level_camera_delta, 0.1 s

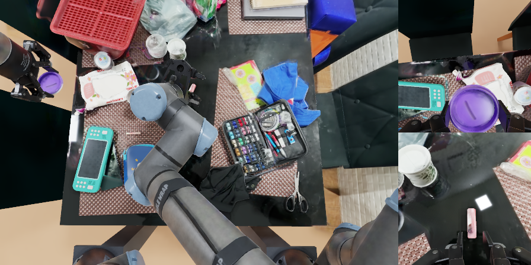R -47 695 253, 19 90 39, 91 -1 -42, 32. L -406 554 229, 0 100 0, 9 0 100, 66. Camera 755, 0 99 17, 100 0 0

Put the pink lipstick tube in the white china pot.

R501508502500501500499 L500500500500500500460
